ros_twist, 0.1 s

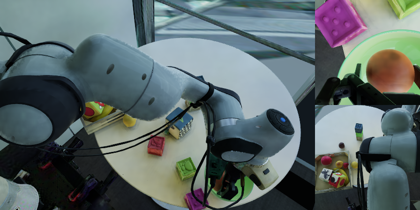R 481 -477 41, -18 6 -98, 89 44 -13, 79. Camera 191 -442 758, 46 37 -81, 63 -77 0

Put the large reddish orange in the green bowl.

twist: {linear: {x: 0.025, y: -0.008, z: 0.146}, angular: {x: -0.01, y: -0.02, z: 0.02}}
gripper: {position: 0.078}
